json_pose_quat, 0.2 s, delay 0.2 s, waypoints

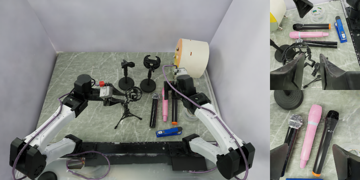R 273 -226 186, 75 10 -66, 13 -99 0, 85. L 196 48 263, 3 -99 -14, -98 0 -21, 29. Camera -183 7 961, 52 -2 -86, -1 -100 2
{"right": {"position": [0.273, -0.226, 0.186], "rotation": [0.026, -0.909, -0.059, -0.412], "gripper": 0.085}, "left": {"position": [0.196, 0.048, 0.263], "rotation": [0.402, 0.483, -0.579, 0.518], "gripper": 0.029}}

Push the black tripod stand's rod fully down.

{"right": {"position": [0.273, -0.226, 0.187], "rotation": [0.026, -0.908, -0.057, -0.414], "gripper": 0.086}, "left": {"position": [0.212, 0.123, 0.301], "rotation": [0.283, 0.688, -0.376, 0.553], "gripper": 0.086}}
